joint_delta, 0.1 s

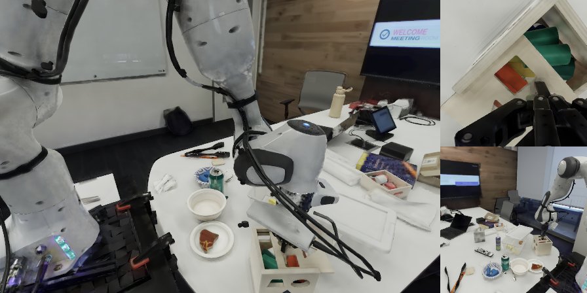R joints -24 35 -5 -127 9 163 -53, 474 -260 144, 2 -1 -100, -28 96 -2, 0. Camera 133 -493 636, 46 76 -46, 85 -52 0

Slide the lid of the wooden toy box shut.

R502482503433504532499501
